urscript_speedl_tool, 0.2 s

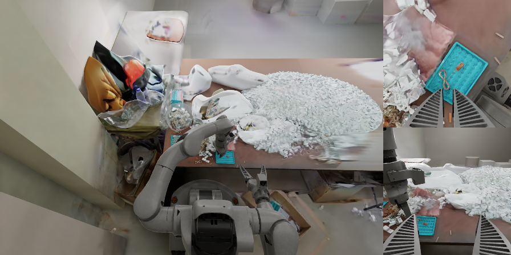R 319 1097 473, 2 39 92, 100 1 -2, 119. L 160 1247 626, 4 100 3, 53 0 -85, 18. Camera 1296, -2 82 57, 100 3 0

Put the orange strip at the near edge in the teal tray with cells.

speedl(in_tool([0.000, 0.000, 0.000, 0.00, 0.00, 0.00]), a=5) # right
rq_move(1) # right
speedl(in_tool([-0.043, 0.005, -0.059, -0.02, -0.02, 1.20]), a=5) # left
rq_move(217) # left
